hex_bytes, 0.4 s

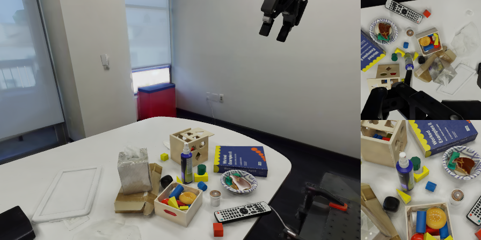R 223 15 574, -28 96 7, -73 -17 -66, 88. Camera 610, -1 36 93, 100 3 0

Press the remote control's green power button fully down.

8257E5B438438608B5234
